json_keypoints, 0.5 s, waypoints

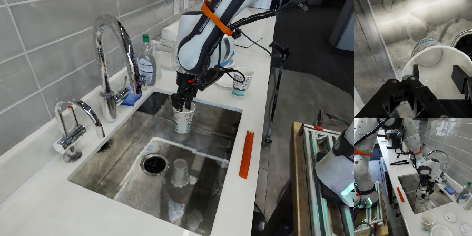R 521 -106 205, 2 0 -100, 27 96 0, 51. Camera 307 547 693, 27 -74 -61, -93 -38 4
{"arm": {"points": [518.4, -105.5, 325.0, 511.1, -140.3, 205.0, 530.4, -71.6, 205.1]}}

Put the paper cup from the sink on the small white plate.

{"arm": {"points": [470.6, -152.6, 442.2, 459.4, -186.2, 322.2, 482.0, -119.0, 322.2]}}
